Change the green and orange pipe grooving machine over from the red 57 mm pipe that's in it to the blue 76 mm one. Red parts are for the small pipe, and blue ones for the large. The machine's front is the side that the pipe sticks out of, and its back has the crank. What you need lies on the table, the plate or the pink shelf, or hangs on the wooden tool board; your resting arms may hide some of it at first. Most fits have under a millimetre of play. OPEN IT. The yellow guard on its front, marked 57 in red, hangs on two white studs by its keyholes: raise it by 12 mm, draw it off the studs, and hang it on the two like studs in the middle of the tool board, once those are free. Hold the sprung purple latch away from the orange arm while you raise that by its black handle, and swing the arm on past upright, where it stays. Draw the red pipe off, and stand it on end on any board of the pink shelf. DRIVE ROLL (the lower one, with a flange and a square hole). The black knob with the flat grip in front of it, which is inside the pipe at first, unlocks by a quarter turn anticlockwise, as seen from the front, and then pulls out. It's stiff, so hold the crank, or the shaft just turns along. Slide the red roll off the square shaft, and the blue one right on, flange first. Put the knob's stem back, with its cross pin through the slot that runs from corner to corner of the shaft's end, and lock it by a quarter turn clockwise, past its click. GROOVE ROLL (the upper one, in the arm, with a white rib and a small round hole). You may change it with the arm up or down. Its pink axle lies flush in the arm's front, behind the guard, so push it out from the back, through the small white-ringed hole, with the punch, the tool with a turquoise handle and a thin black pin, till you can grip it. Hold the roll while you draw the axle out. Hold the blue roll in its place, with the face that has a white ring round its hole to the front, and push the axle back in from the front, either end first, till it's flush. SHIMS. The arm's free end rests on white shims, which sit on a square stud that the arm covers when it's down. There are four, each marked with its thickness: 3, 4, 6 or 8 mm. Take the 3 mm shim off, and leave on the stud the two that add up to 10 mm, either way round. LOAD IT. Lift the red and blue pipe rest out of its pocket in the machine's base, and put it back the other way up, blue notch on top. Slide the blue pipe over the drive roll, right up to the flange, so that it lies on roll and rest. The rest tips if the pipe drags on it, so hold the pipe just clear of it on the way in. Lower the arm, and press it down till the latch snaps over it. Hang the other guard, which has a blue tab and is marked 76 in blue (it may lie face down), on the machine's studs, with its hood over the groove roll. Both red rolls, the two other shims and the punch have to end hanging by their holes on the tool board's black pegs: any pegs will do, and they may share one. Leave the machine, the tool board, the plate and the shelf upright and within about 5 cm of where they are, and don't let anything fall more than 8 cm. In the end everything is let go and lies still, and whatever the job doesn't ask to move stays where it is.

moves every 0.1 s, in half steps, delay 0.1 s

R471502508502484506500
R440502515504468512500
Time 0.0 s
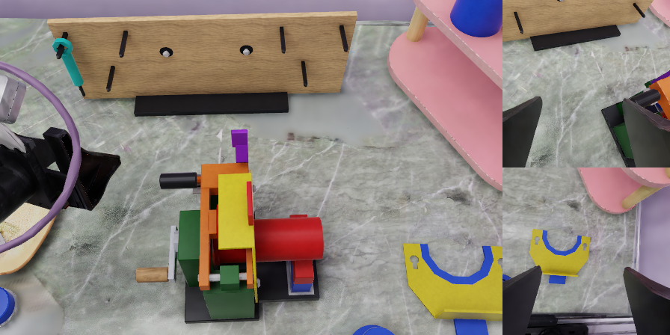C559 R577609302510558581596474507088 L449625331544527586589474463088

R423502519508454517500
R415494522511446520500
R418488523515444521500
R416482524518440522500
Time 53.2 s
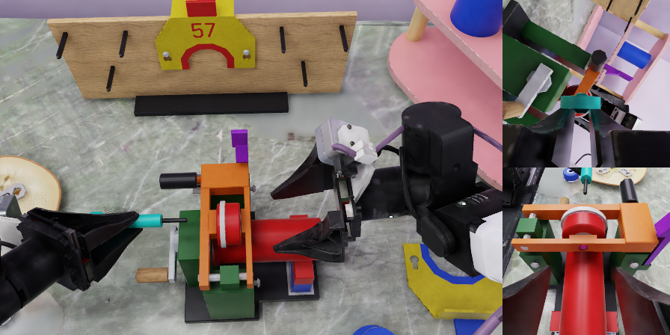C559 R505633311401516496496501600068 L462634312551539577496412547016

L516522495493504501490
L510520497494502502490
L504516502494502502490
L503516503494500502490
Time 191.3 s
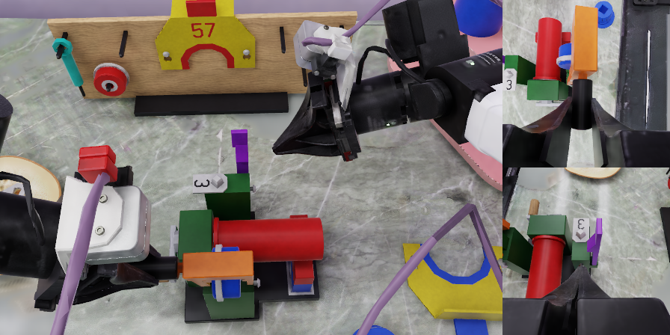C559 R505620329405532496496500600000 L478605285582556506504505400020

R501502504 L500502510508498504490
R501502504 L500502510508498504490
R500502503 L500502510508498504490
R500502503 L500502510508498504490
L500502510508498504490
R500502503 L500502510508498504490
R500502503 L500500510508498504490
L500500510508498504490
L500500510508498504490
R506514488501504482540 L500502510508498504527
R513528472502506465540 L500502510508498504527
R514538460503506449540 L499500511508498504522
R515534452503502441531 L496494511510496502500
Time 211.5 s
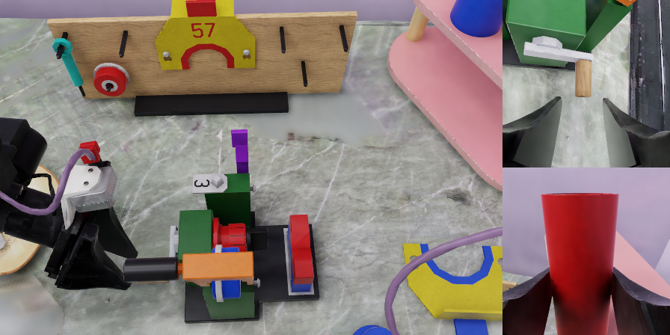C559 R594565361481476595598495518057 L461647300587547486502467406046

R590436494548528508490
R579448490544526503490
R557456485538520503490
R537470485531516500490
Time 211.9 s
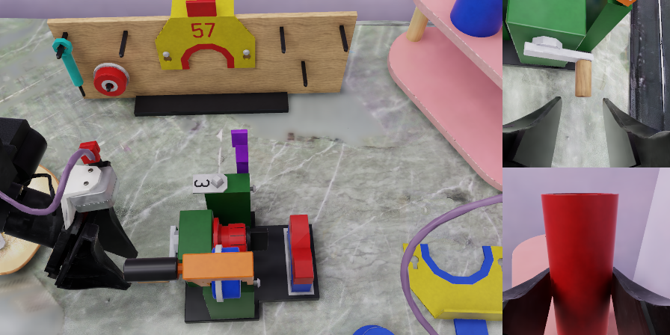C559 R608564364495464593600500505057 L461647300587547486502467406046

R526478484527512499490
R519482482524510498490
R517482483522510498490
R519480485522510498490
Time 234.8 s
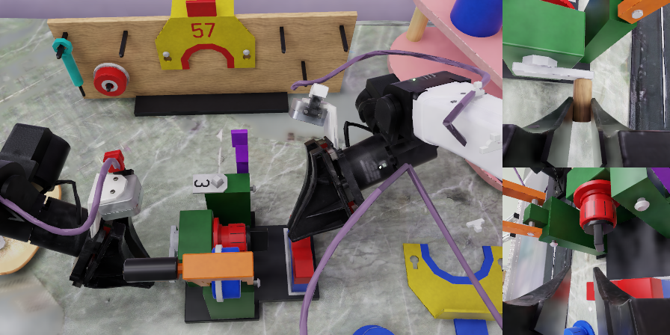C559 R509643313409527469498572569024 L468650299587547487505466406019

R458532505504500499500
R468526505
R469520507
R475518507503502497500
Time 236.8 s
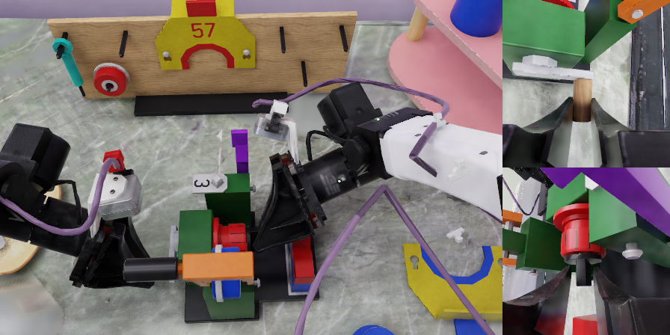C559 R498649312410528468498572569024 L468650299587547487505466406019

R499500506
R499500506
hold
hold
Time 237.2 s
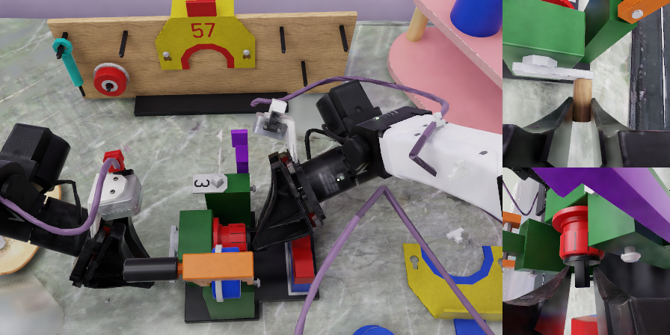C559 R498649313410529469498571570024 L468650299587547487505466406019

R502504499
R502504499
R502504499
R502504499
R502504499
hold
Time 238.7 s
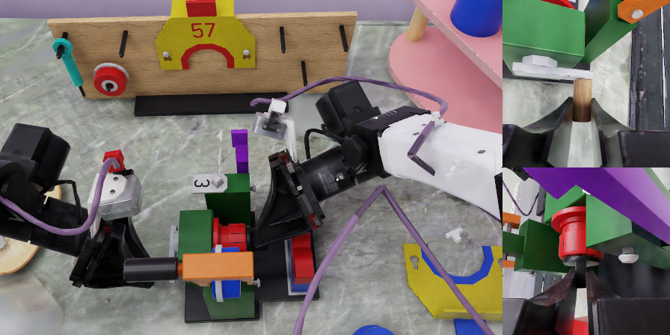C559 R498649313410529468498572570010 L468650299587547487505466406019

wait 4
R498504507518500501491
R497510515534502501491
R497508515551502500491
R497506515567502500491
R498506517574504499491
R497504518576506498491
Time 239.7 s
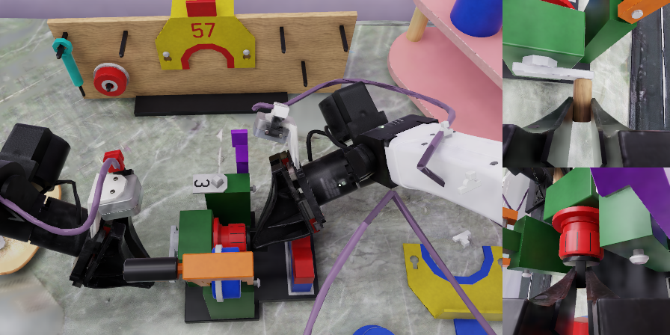C559 R498649312409531473497560580010 L468650299587547487505466406019

R498502520574506499491
R498502520574506499491
R498500520572506501491
R498498520572506501491
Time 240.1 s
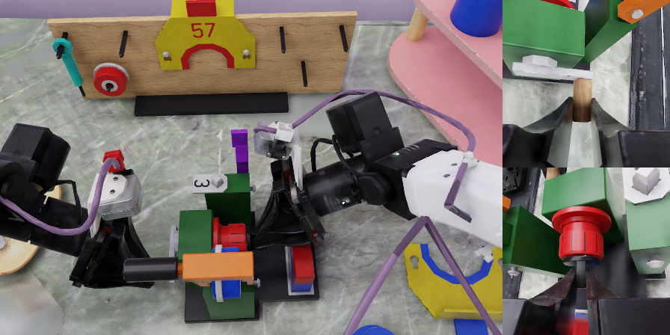C559 R498649312409537482497537593010 L468650299587547487505466406019

R498498520571506499491 L500500500
R499496521570508500491
R499494521570508500491
R499492521571508502491
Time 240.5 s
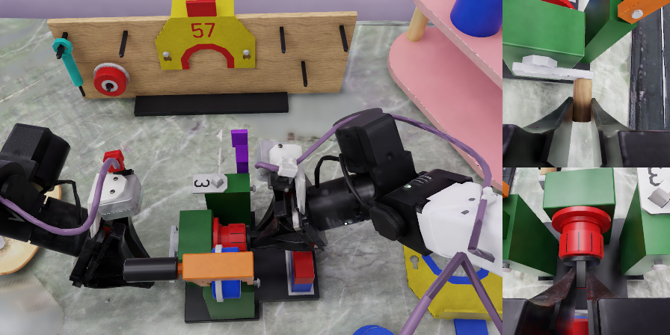C559 R498649311408539493497509600010 L468650299587547487505466406019

R499490521569508503491
R499488521569508503491
R499486521569508503491
R499484521569510503491
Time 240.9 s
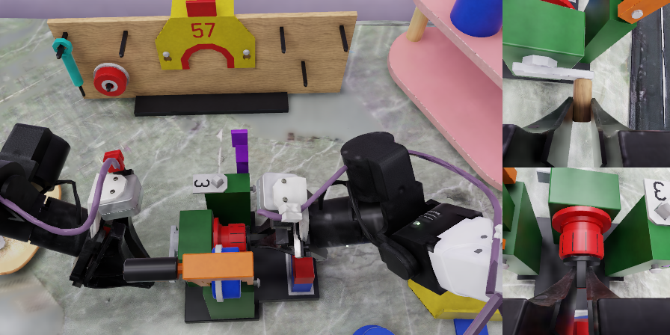C559 R498649311408538505497478598010 L468650299587547487505466406019

R501486520569510503491
R501488520567510503491
R501486520568510504491
R502482519566510506491
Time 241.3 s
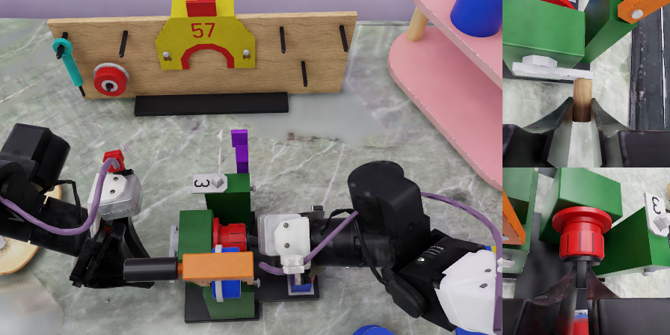C559 R498649310407534515497453588010 L468650299587547487505466406019

R501488514555510504491
R502492512542510502491
R502496509530508502491
R503500503524506501491
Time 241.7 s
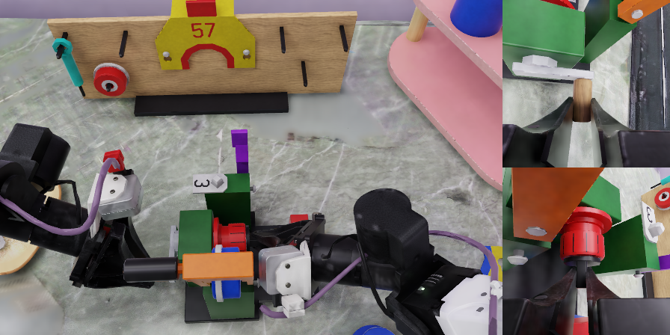C559 R498650310407529522497435576010 L468650299587547487505466406019

R503504500520504502491
R503504500516504500491
R501504502511504501491
R501504502506506501491
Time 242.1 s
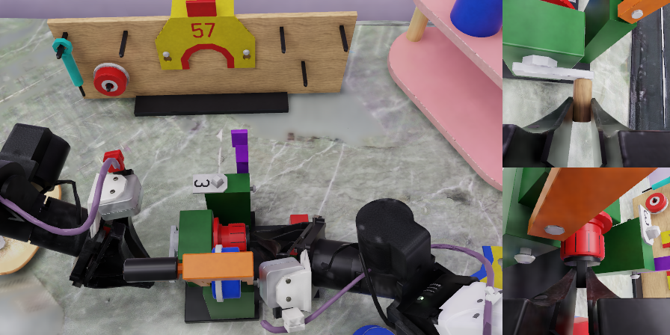C559 R498650310407527524498429570010 L468650299587547487505466406019

R501504502504506502491
R501504502503506500491
R503504500
R503504500
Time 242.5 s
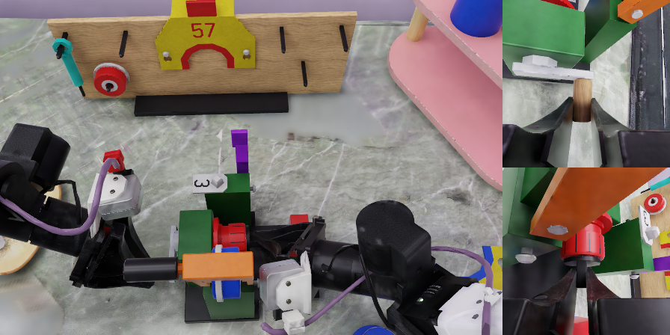C559 R498650310407527525498428569010 L468650299587547487505466406019

R501504502
R501504502 L500500500501502502526
R501504502 L500500500501502502526
L498502501500500503521
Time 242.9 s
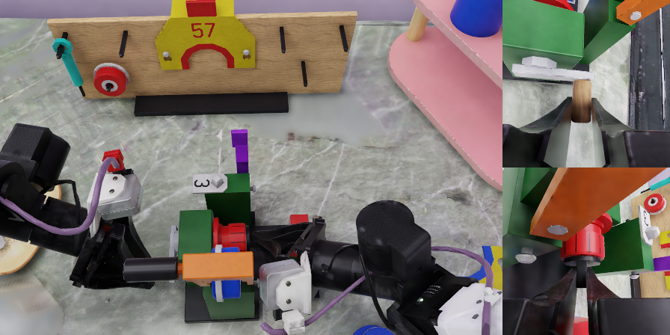C559 R498650310407527525498428569010 L468650299588546487504465406022

R503504500 L493510503502500509500
R501504502 L490514503502500512500
R503504500 L491514502502500512500
R501504502 L491516502502500512500
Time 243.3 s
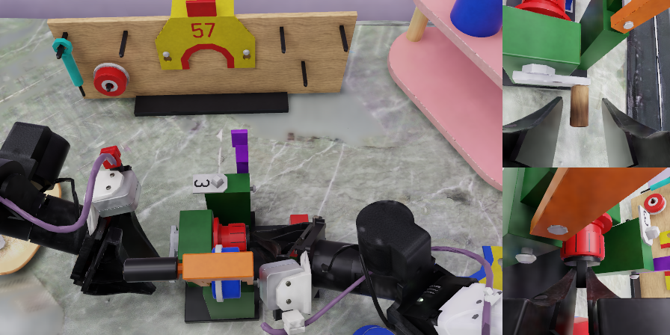C559 R498650310407527525498428569010 L469648299589543487503465406044

R501504502 L491516502502500512500
R503504500 L493512501502500509500
R501504502 L496508501
R501504502 L497504500
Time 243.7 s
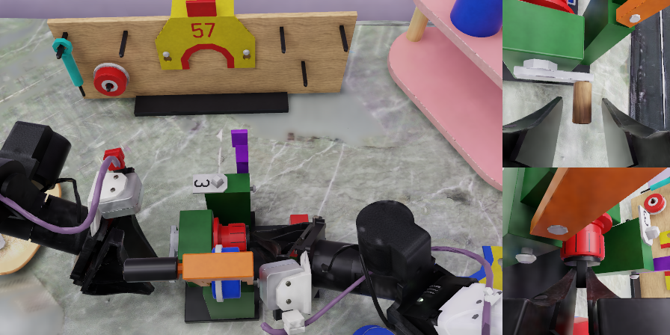C559 R498650310407527525498428569010 L468649299588546487504466406044

R503504500
R501504502
R501504502
R501504502
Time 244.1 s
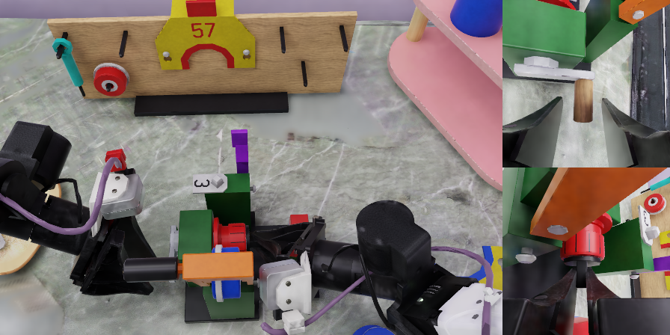C559 R498650310407527525498428569010 L468650299587548487505466406044

R507506499
R512508496502502499491
R517510492
R521512491500500497491
R520512489
R523514487
R526516487
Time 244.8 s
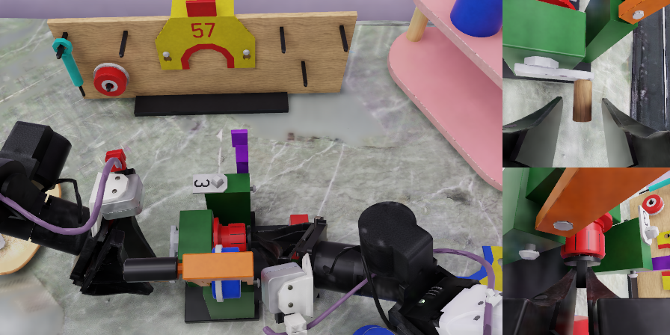C559 R499650310407527525497426567010 L468650299587548487505466406044

R530518486493500498491
R526516487493500498491
R526514487493500498491
R526514487493500498491
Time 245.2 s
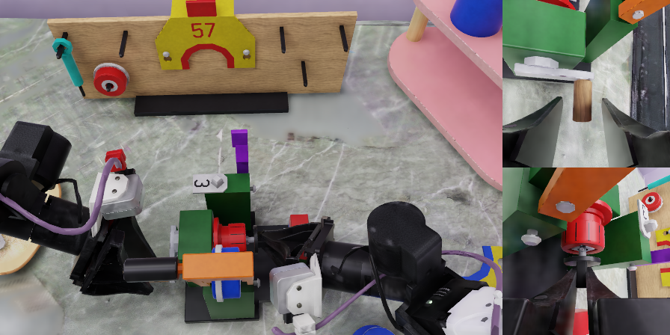C559 R501650310407526525497426567010 L468650299587548487505467406044

R526514487494500499491
R527510491494502499491
R525508496
R524506498496506501491
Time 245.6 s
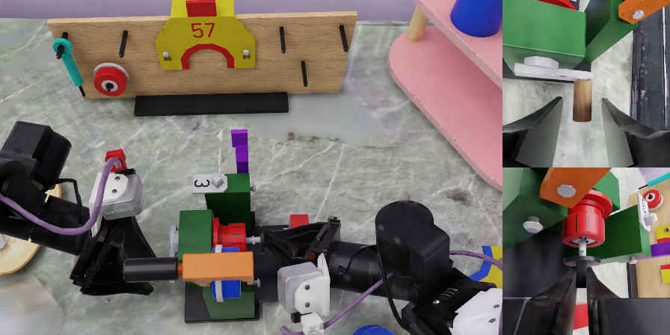C559 R503650310407527525497426568010 L468650299587548487505467406044

R522502502498506501491
R515494503503504503491
R511488504504504505491
R508486501504502505491
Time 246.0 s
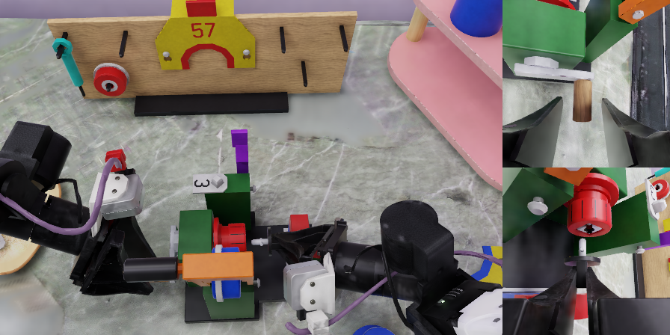C559 R505652311408529526497428570010 L468650299587548487505467406044

R504486499504502505491
R504486499504502505491
R504486499504502505491
R504488499504502505491
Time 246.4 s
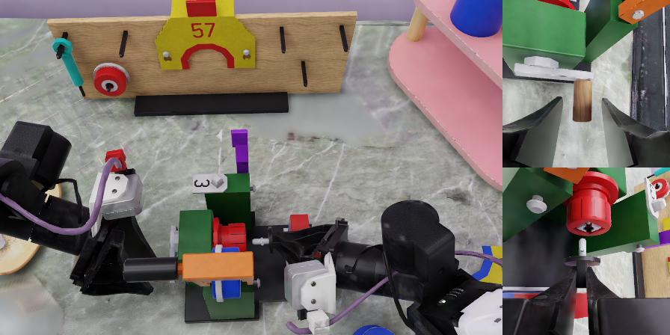C559 R506652311408529526497428570010 L468650299587548487505467406044

R504490502
R503492503
R498492504
R497492503
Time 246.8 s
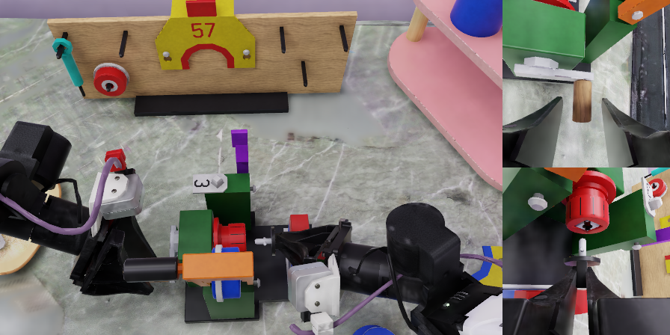C559 R506651311408528527498427569010 L468650299587548487504466406044

R498496501
hold
hold
hold
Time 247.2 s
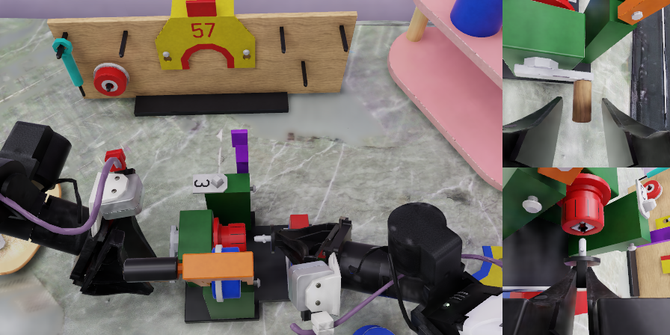C559 R506650311408526528499427568010 L468650299587548487504466406044

hold
R524500491484496493491
R549498484469494487491
R560486508459496487491
R554474531453496489491
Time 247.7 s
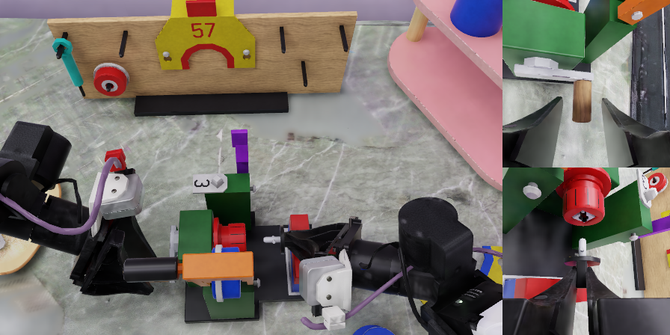C559 R509650311408529527499430572010 L468650299587548487504466406044

R540486537451496491491
R539504538448498493491
R537516537449500497491
R530516535454500501491
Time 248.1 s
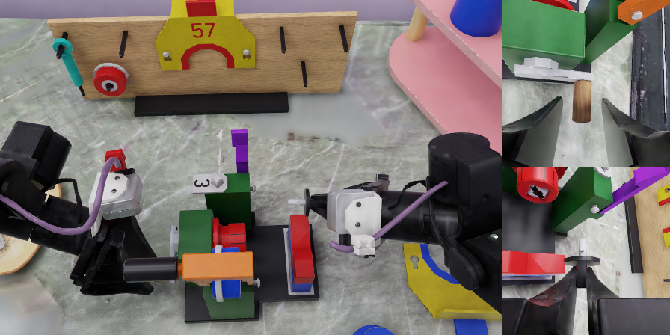C559 R517642321410534526502441581010 L468650299587548487504466406044

R526510545463502505491
R523506554465502508491
R519504559469504510491
R523522561469508512491
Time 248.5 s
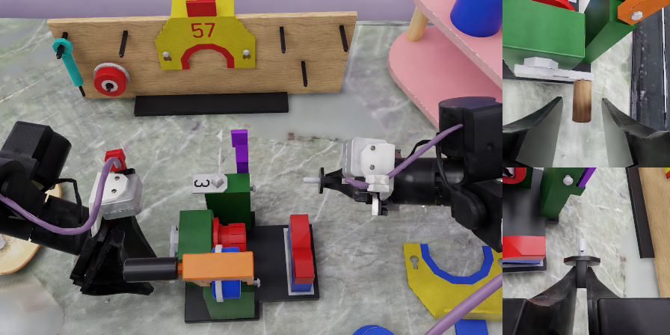C559 R524643332411537525507458590010 L468650299587548487504466406044

R524538552469512515491
R521540542471512515491
R521546539468514518491
R520544538468514521491
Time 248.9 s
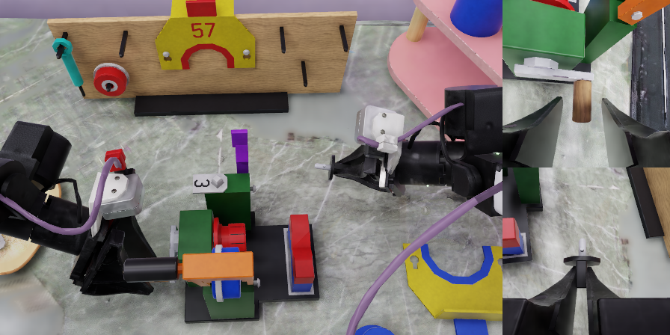C559 R529651340411537527517473595010 L468650299587548487504466406044

R515548537466510522491
R511550532467508519491
R503536526474504516491
R495526517484500513491
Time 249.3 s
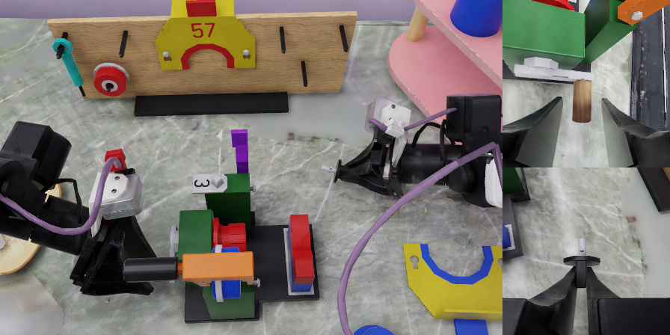C559 R532659344411536528526489596010 L468650299587548487504466406044

R496520511492498509491
R495518509495496507491
R498518507497496505491
R497516505
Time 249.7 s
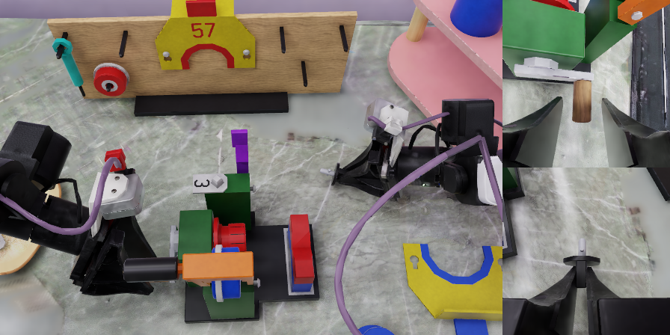C559 R532664345410535527528496596010 L468650299587548487504466406044

R498514507
R497516503495498504491
R497518500493498503491
R497516497493496503491
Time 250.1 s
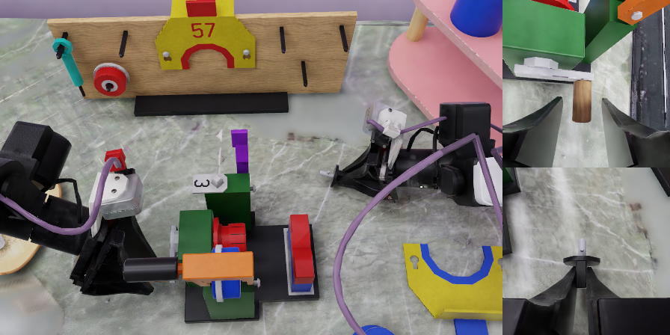C559 R532667346410535527528496596010 L468650299587548487504466406044

R497514497494496502491
R497510497494496502491
R497506497495496504491
R497506497495496504491
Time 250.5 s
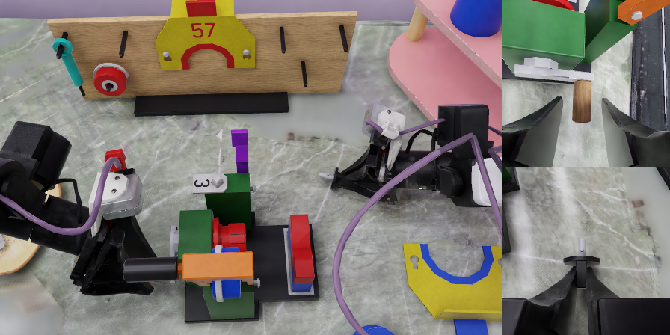C559 R532668346410535527528498596010 L468650299587548487504466406044

R496506498495496504491
R496506498495496504491
R497504500
hold
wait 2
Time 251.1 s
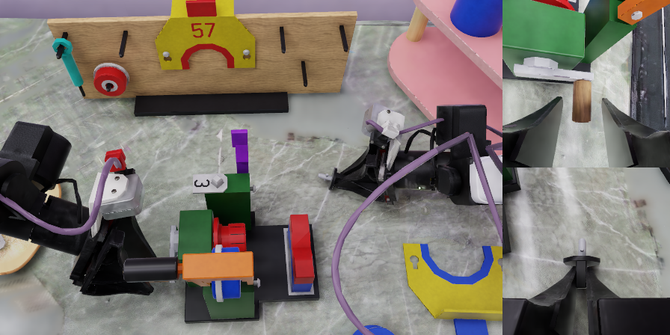C559 R532669346409534526527500596010 L468650299587548487504466406044

R500502497
hold
hold
hold
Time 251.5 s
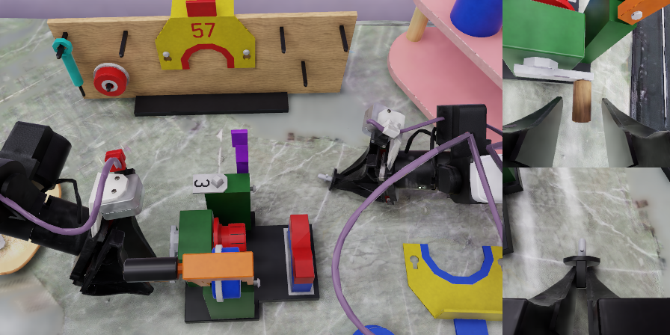C559 R532669346409534525526501596010 L468650299587548487504466406044

hold
R500500500502500499540
R500500500502502499540
R500500500502502499540
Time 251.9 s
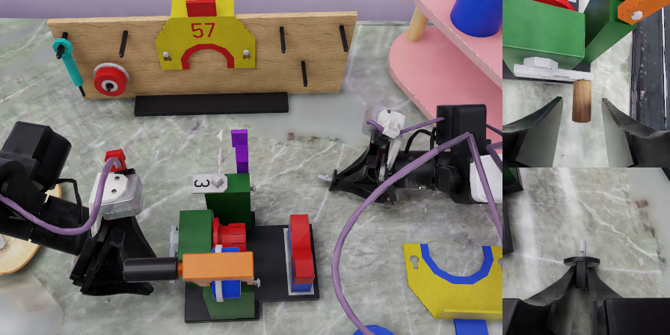C559 R532669346409534525526500596030 L468650299587548487504466406044

R500500500500502500512
R500500500500502500508
hold
hold
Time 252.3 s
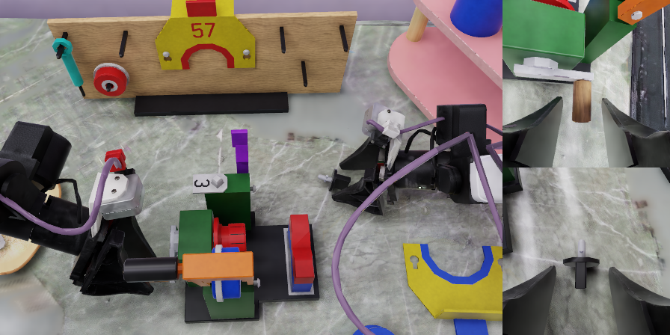C559 R532669346409534525526500596057 L468650299587548487504466406044

hold
R502502496
R501504494
R501504494
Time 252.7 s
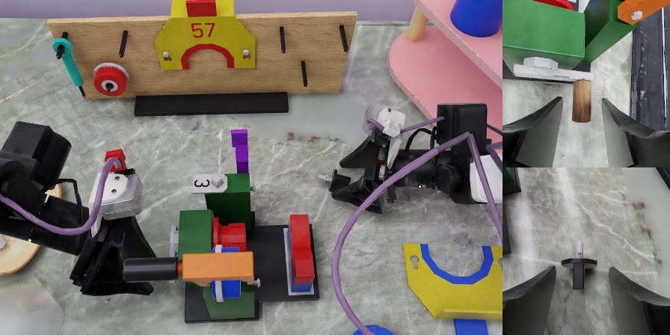C559 R532668346409533525527499596057 L468650299587548487504466406044

R501482494496500498500
R501458494493500498500
R499434493494498499500
R499412496498496501500
